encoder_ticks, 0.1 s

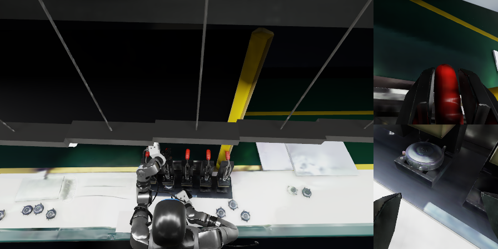R joints -24 -36 59 -27 42 19 -40, 247 -5 48, 77 45 -46, 52 -85 3, 73. L joints -76 18 6 7 -107 60 86, 407 47 268, 80 -34 -50, -3 -85 52, 23. Camera -84 -42 1213, 57 -1 -82, -1 -100 1
1776,1639,2716,1741,2527,2264,1591,73,1185,2248,2121,2128,832,2726,3022,23

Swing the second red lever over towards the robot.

1779,1641,2722,1730,2525,2261,1594,74,1185,2248,2121,2128,832,2726,3022,17
